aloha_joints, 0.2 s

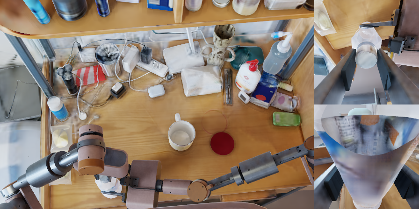R joints 139 -86 -24 90 127 24 106, 258 171 114, 19 95 -26, 98 -19 0, 53. L joints -113 -91 155 -126 -38 135 -76, 259 170 214, -13 4 -99, -24 -97 0, 28. Camera 37 39 1306, 36 -3 -93, -9 -100 0
[-1.972, -1.584, 2.709, -2.191, -0.669, 2.361, -1.332, 0.36, 2.428, -1.506, -0.413, 1.568, 2.218, 0.416, 1.853, 0.68]

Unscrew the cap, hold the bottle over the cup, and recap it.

[-1.970, -1.580, 2.709, -2.190, -0.666, 2.353, -1.322, 0.28, 2.428, -1.506, -0.413, 1.568, 2.218, 0.416, 1.853, 0.61]
